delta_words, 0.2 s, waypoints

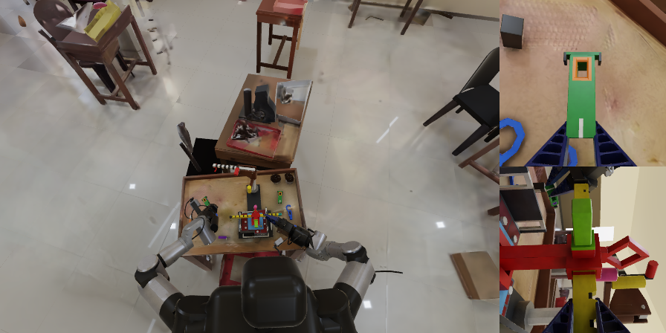R 61 1191 383, -89 0 46, 1 -100 1, 20. L -253 1262 459, -13 73 68, 76 -37 54, 22. Camera 1338, -2 87 50, 100 2 0

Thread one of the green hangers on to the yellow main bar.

R right 0 tipaway 0 close 20 L right 20 up 15 near 15 tipaway 2 ccw 13 tipright 13 close 22
